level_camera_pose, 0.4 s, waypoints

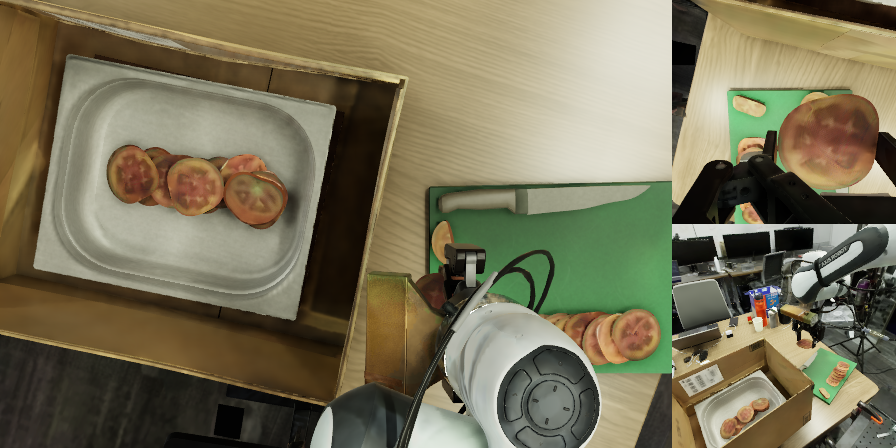R 55 948 -199, -14 99 -3, 1 3 100, 69. Camera 1256, -6 99 -12, 100 6 0
R514737200486599497501503600069

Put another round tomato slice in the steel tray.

R474732211501600500509500600070
